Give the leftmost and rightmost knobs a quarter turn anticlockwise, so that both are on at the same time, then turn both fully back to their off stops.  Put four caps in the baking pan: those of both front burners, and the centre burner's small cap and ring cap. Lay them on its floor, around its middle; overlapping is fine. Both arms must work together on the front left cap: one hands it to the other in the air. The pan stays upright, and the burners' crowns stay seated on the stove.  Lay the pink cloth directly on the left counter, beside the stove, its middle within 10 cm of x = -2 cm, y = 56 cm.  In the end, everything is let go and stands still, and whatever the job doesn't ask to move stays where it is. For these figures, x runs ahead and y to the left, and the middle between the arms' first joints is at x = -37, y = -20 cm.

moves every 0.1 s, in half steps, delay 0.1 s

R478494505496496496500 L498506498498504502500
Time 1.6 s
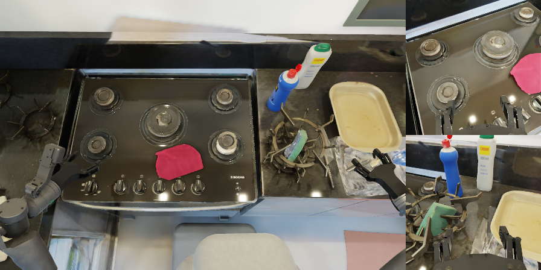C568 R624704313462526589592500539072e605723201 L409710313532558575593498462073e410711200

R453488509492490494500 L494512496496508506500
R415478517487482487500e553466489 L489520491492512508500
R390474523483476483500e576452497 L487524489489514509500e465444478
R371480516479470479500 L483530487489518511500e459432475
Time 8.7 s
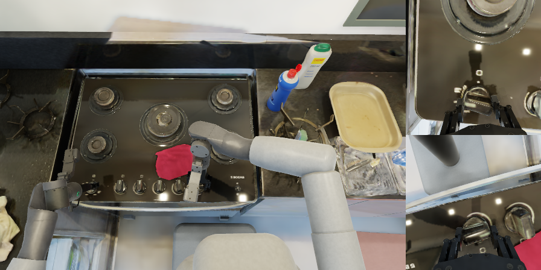C568 R495757297492594466403501525043e567659292 L394757299496596529600501509044e392680204

R496500506502554502490 L504500498500550498490e486442505
R496500506502556502490 L504500498498556498490e483426513
R496500506502554502490e556516499 L504502498498560498490
R498500504502554502490e558524498 L502502498498558498490
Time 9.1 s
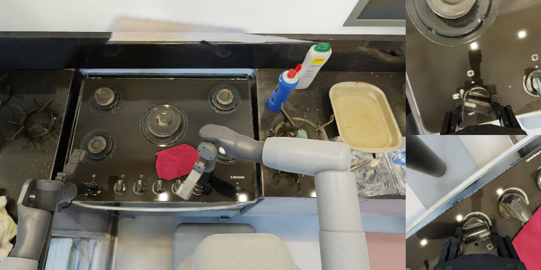C568 R495757298481594472420501560043e575659292 L394757299508596528596501472044e390673205

R496498504502556502490 L502500498500556498490
R498498504502554502490 L502500498500554500490
R498498504502554502490 L502500498500554500490
R498498504502554502490 L502500498500554500490e497506520
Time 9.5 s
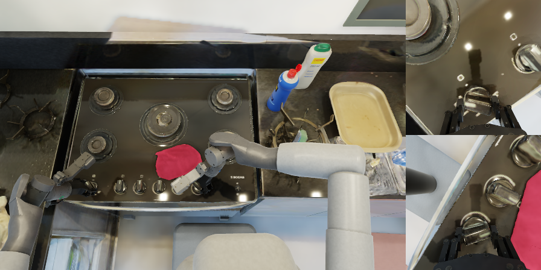C568 R495757298471594483451501587043e585664291 L394757299518596523577501436044e389668209

R498500504500554502490e543556487 L502500500498554500490e497508522
R498500504500554502490e541570482 L502500500498552498490
R498498504500554502490 L502500500500554498490
R498498502502554502490 L502500500500554498490
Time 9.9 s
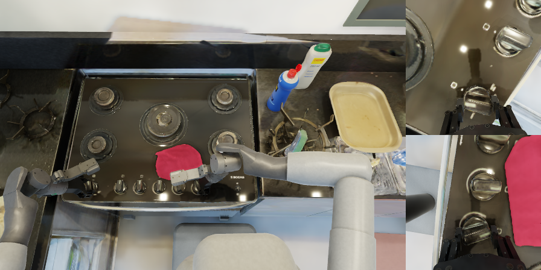C568 R495757299467594495488501599043e592675288 L395757298526596514546500411044e388668214

R498500502502554502490 L502500500500554500490
R498500502500546502490 L502500500500546500490
R498500502500538502490e500522492 L502500500500540500490
R498500502500520502490 L502500502500522500490
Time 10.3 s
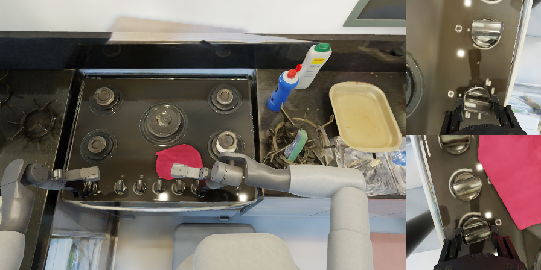C568 R495757299467594507522500598044e595686284 L395757298529596505514500401044e388666219

L500500502500506500490
hold
hold
R498500502500502500517 L500500502500500500523
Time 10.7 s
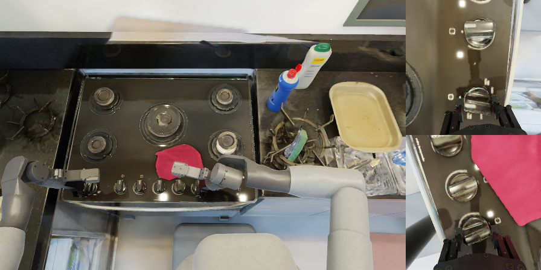C568 R495757299467594508524500597044e595687284 L395757298529596503512500401044e388666221

R498500502500502500517 L500500502500500500523
R498500500500500500514 L500500502500500500519
R498500496
hold
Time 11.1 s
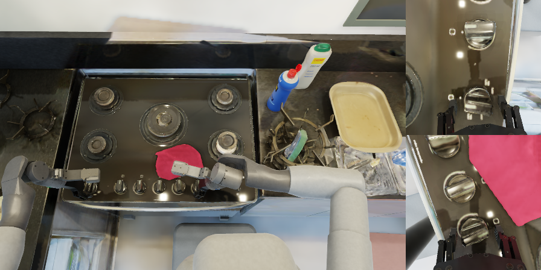C568 R495757300467594509525500597059e595687284 L395757298529596503512500401066e388665221

hold
hold
R500478500 L500478500500492500500
R500456500 L500458500500482500500
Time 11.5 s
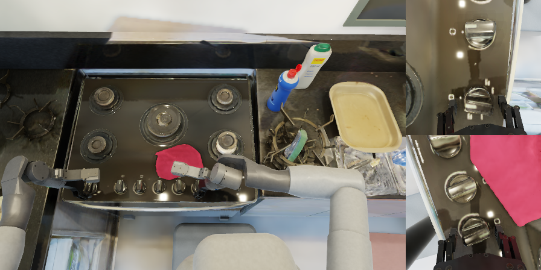C568 R495756299468594507525501597059e595686284 L395756298529596503514499401066e388666220

R505440518504508502513 L501444514506468498506
R514438531506518502513 L505442522510460497506
R525458548510536505509e528450504 L506458528514458493505
R531474558512548507500e528446504 L508474531521456491500
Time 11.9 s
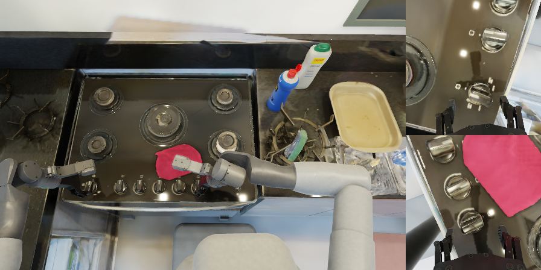C568 R496746303466593514538500592071e598681285 L395746301529594516539504408072e389669212

R544486565512550503500 L506486530521454491500
R542488563510550503500 L508490533521456489500
R542490563508552504500 L508492537521456491500
R546490567510552505500 L508494535521456491500
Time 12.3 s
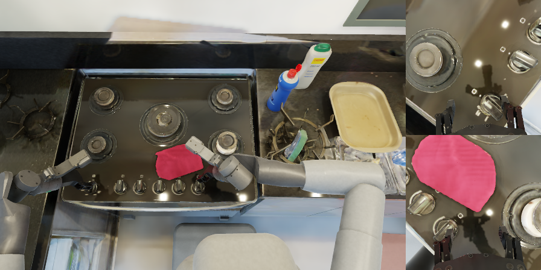C568 R504743316472591532569496572071e602676285 L396744309525588540568513428072e390674205

R546492567510552505500 L512492537521458489500
R542496565508552506500 L512492539521456489500
R540500561508552506500e496494504 L512494539521456491500
R539502556508552504500e488490507 L514496537521456491500
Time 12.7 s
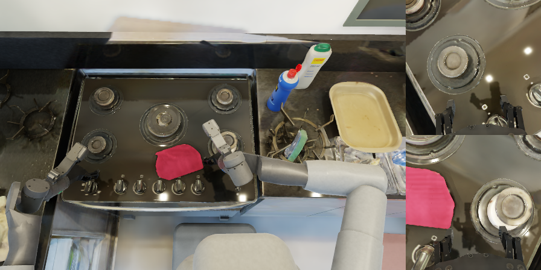C568 R513742329483587546591496540071e602677284 L397743317514579559588517457072e393681199

R535500552510550503500 L514498535521458489500
R529504548508550504500 L514498535521458489500
R529512546508550506500 L512500533521456489500
R531514550508550506500e465474518 L514500531521458489500
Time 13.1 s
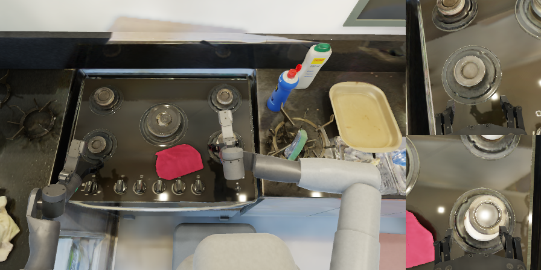C568 R520743339499584554600498504071e598676286 L397743324497569572598515490072e399694197

R527510544508540502500e469468518 L516502531523458489500
R522500541508530500500 L516502531523456489500
R513502521504516500500 L518504533523458487500
R506498508 L518504537523460487500
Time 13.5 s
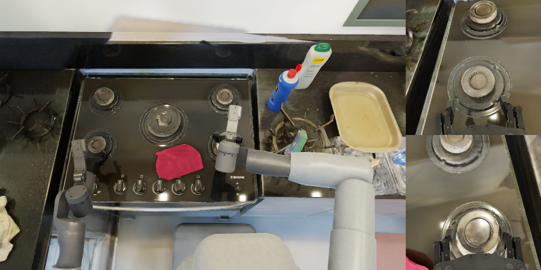C568 R524746345510582556598500482071e593674288 L397745329476559577597508524072e410711199

R502496502 L514506531519468489500
R500496502 L513506525512476493500
Re498484504 L505502512506486496500
Re498484504 L506498506
